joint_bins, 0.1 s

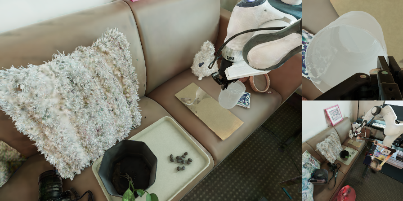R joints -43 63 25 -94 -53 141 44, 584 -222 168, -8 -11 -99, 51 85 -14, 6. Camera 381 338 697, 49 -39 -78, -60 -80 2

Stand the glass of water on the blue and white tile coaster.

122 131 128 134 129 126 119 0
